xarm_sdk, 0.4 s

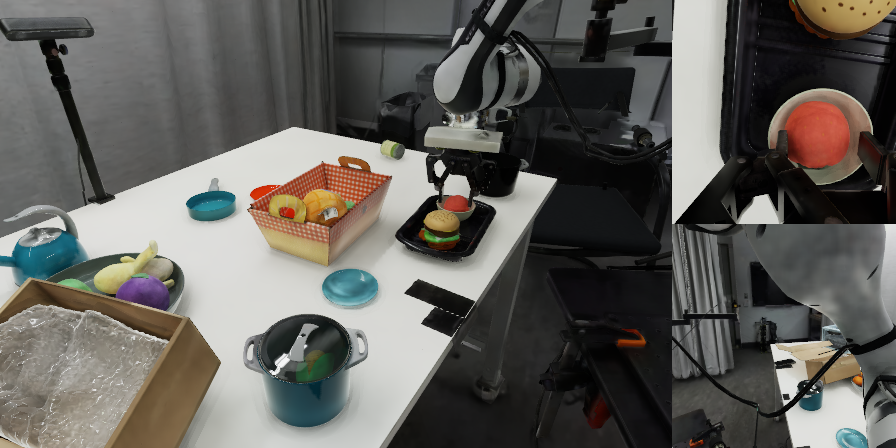R 340 -465 48, 0 0 -100, 96 -26 0, 58. Camera 482 397 459, 12 -87 -48, -99 -13 -2
arm.set_servo_cartesian([340.5, -464.9, 47.9, -179.9, -0.1, 74.7])
arm.set_gripper_position(562)

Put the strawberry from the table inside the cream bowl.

arm.set_servo_cartesian([339.2, -463.0, 76.8, -179.7, -0.2, 74.6])
arm.set_gripper_position(571)
